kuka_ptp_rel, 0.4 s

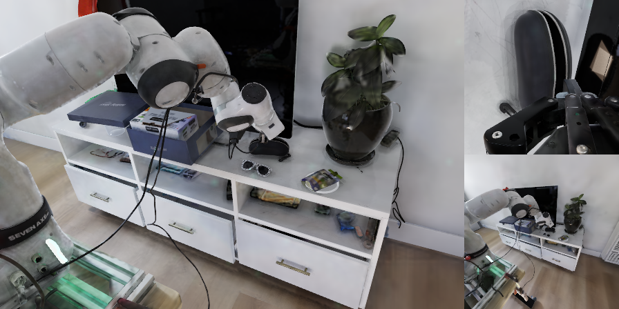R joints -40 69 33 -83 17 180 23, 791 -189 108, 64 18 -74, 72 20 67, 0. Camera -187 -624 700, 72 44 -54, 48 -87 -7

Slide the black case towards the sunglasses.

PTP_REL {A1 0.72, A2 0.06, A3 -0.67, A4 0.62, A5 0.09, A6 -0.38, A7 0.41}
